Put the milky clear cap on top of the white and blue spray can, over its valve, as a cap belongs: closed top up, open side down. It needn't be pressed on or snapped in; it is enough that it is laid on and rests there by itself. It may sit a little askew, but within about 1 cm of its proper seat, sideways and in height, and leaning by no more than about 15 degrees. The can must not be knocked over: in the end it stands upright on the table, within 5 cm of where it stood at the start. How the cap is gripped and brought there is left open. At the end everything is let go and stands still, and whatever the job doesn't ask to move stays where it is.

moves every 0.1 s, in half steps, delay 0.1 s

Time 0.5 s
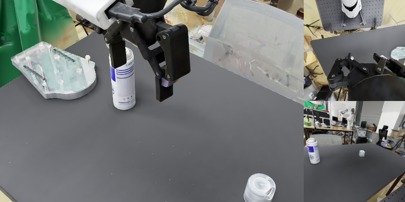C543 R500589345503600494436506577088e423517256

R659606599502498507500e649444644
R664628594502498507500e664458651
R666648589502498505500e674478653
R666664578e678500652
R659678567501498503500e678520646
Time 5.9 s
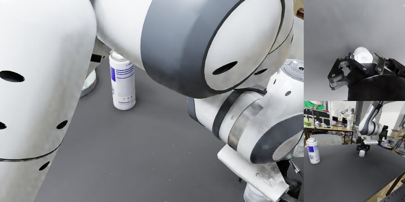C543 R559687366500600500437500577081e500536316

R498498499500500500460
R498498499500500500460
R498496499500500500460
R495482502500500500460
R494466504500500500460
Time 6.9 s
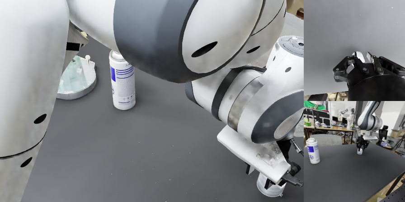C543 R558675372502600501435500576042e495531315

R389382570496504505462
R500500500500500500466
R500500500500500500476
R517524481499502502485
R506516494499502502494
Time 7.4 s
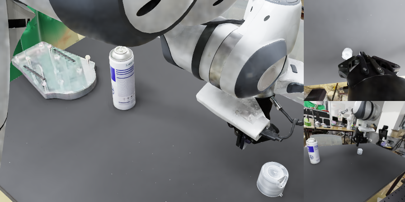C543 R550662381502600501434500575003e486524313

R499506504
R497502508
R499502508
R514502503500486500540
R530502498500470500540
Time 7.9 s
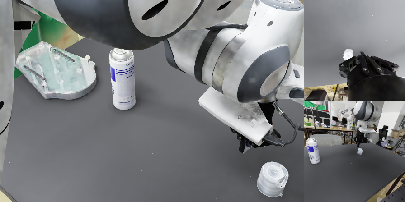C543 R551663380502600501434500575002e487525313

R548504491500458500540
R556506485499454502540
R559510482499452504540
R556510483497452503540
R551516486496450505540
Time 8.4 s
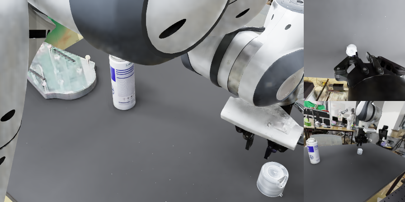C543 R559663378503600502417501556042e490526312

R549522487496450505540
R537536491496450505533
R527546495496450505525
R515556499496450505516
R508560503496450505508
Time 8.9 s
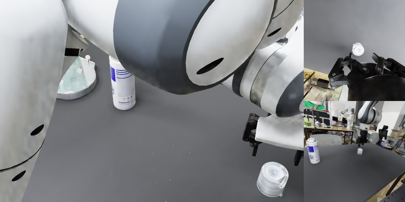C543 R566668375502600502404502528085e497531311

R507562504499464504500
R506562506499476502500
R508558507501488503500
R508552507502494501500
R508544507
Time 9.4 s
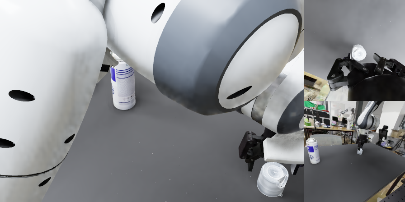C543 R566678374500600500400500509088e502536313

R511530506
R509524505
R509520503
R509520503
R509524503
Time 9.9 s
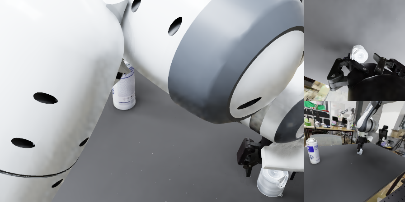C543 R566683375500600500400500508088e504540315

R510526501
R510524501
R510518501
R510512501
R510506501
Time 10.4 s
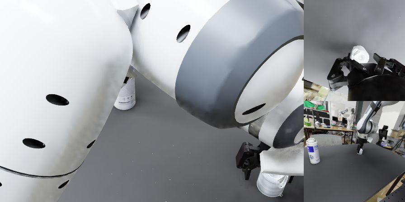C543 R566686375500600501400500508088e506542315

R510504501
R508504501
R504504499
R503504499
hold
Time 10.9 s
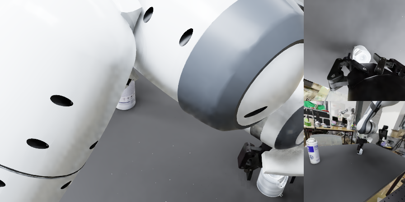C543 R567687375500600501400500508088e506542315

hold
hold
hold
R498498499500500500460
R498498499500500500460
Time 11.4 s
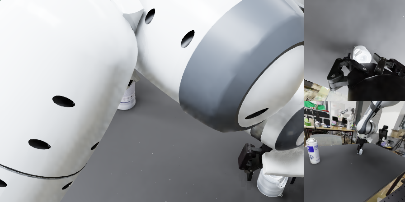C543 R567687375500600501400500508087e506543315

R498498499500500500460
R498498499500500500460
R498496499500500500460
R498496499500500500460
R496480501500500500460
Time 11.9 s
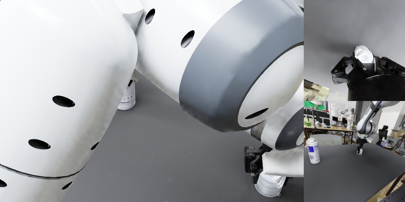C543 R568687375500600501400500508059e506542315

R492464504500500500460
R480432514
R464402524
R435380535
R412370542496502505490
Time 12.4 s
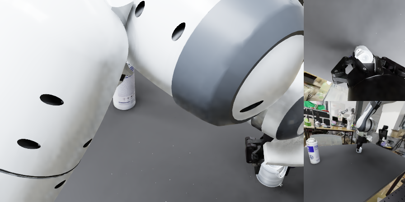C543 R568680379502600503400502507059e504539315

R392372550494502504490
R379380556494504504490
R372392560494504504490
R369402561496506505490
R383420553496506507490
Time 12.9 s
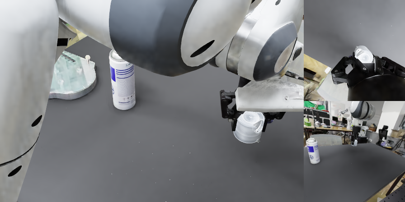C543 R552659393503600503400503505059e492529314

R395434542496506507490
R407444536496506505490
R432460521496506505490
R431464523496506505490
R425462527496506505490
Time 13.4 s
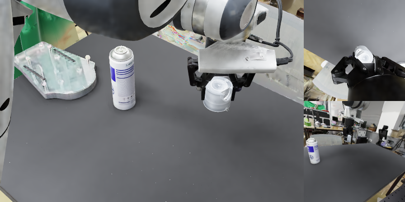C543 R537649404503600503400502506059e483524314

R417458537496506507490
R428464530494506506490
R427462534494504504490
R426464538496504505490
R421462545496504505490
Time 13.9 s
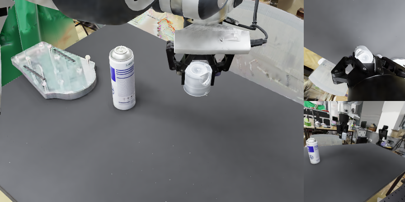C543 R526644412502600503400502506059e480523315

R433468534496506505490
R430470537494506504490
R428470539494506504490
R421470547494504504490
R435476537494504504490
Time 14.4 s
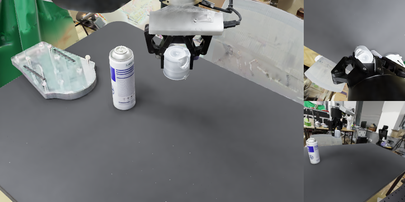C543 R515639420502600503400502506059e476523317

R433482541494504504490
R432486544494504504490
R424488554494504504490
R436492544493504502490
R436496546493504502490
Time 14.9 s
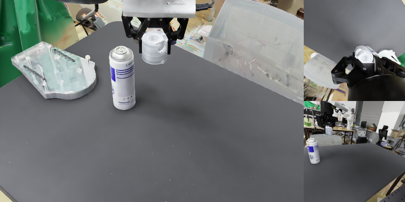C543 R503635429501600504400501507059e474523320

R441498543493504502490
R443498544493504502490
R447498539493502502490
R455500533493502502490
R461500527493502502490
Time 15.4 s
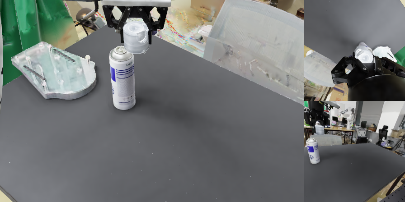C543 R493634437501600503400501507059e472526325

R469500521493504502490
R473500516493504502490
R474500514493504502490
R475502512494502500490
R475502512494502500490
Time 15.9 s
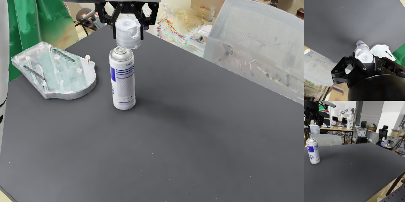C543 R489634441500600503400500507059e472528327

R473502510494502500490
R478500507493502502490
R484500503493504502490
R487500500493504502490
R488500498494504500490
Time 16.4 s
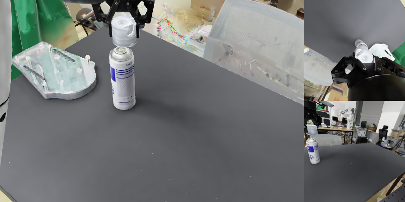C543 R487635443501600503400500507059e472529329

R489500496494502500490
R489500496494502500490
R490500499
R494500500
hold
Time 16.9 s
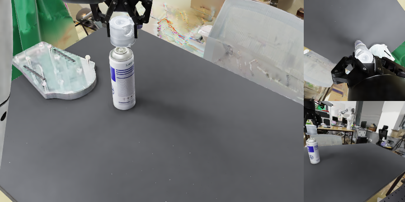C543 R485635442500600501400500508059e471529329

hold
hold
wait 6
R493516502
R487532502
R486536504
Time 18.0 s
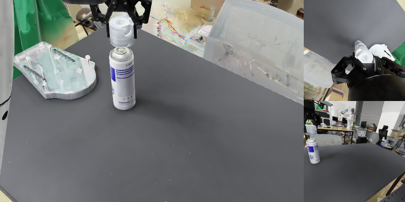C543 R485635443500600500400500508059e471530330

R488542504
R494540504
R500536506
R500532506
R500524506
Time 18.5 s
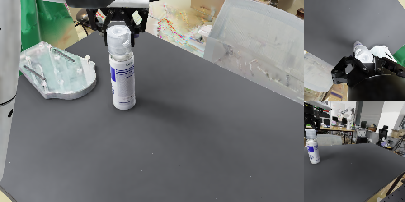C543 R484641442500600498400500507059e472532332

R498522506
R498520506
R499522504
R499524504
R497520503
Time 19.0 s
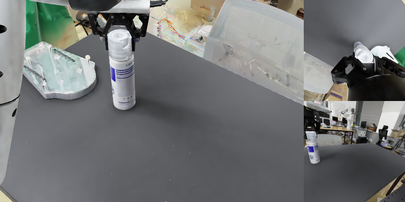C543 R484644443500600498400500507059e472533333

R497514503
R497510501
R497508501
R498508499
R498508499
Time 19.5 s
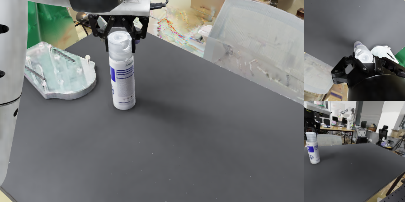C543 R484646443500600499400500508059e472534334

R497508497
R497506497
R498504495
R498504493
R498504495
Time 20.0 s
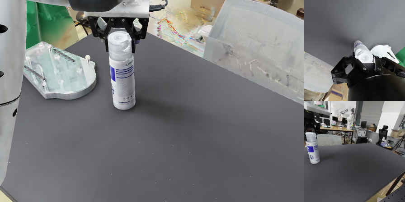C543 R484646443501600501400501508059e472533334

hold
R500496500
R500496500
R500496500
R500496500
R500496500
R501496498
R501496498
R501496498
hold
R500496500499500502530
R500496500499500502530
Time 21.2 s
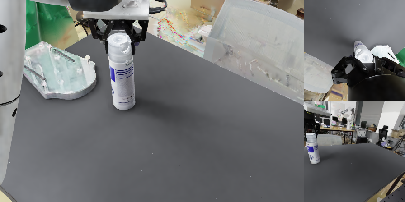C543 R483647443501600501400501508059e472533334

R501496498499500502530
R500494500499500502522
R500484500499500502513
R500474500499500502505
R499438502
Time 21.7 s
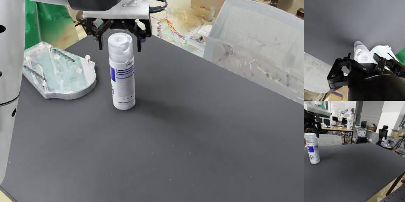C543 R484646443501600501400501508088e472533333

R499406502
R499384504
R499374504
R497412503
R499452504
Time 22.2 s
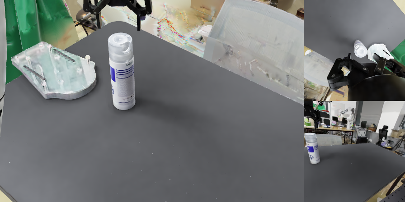C543 R484629442502600500400502509088e470528329

R498488506
R500508506
R499510508
R499510508
R499508510
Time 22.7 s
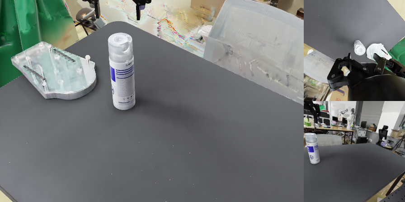C543 R484624442502600500400502509088e469526327

R499506510
R499502510
R499500508
R500498506
hold
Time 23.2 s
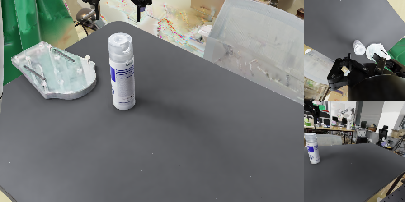C543 R483625443500600500400500508088e470527328

hold
hold
hold
hold
hold
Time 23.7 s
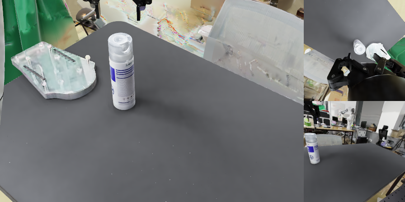C543 R484625443500600501400500508088e470527328

hold
hold
hold
hold
hold
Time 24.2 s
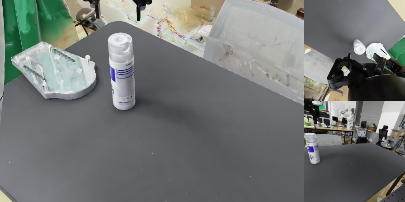C543 R484625443500600501400500508088e470527328

hold
hold
hold
hold
hold
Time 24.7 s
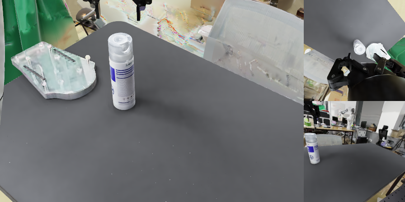C543 R483625443500600501400500508088e470527328

done
